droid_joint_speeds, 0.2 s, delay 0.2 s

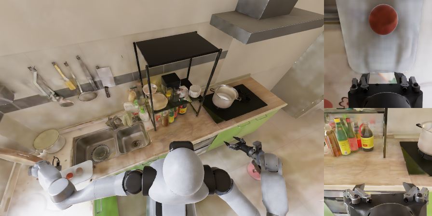R joints -131 50 109 121 51 -34 -55, 301 -451 232, 76 31 -58, 38 -92 1, 90. L joints 134 -10 -76 -40 16 -28 52, 74 944 18, -12 31 -94, -93 -35 1, 60. Camera -120 68 1167, 63 0 -78, -2 -100 -1

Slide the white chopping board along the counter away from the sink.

[0.00, 0.00, 0.00, 0.00, 0.00, 0.00, 0.00, 0.00, 0.08, -0.16, -0.77, -0.21, 0.26, -0.11, 0.51, 0.34]
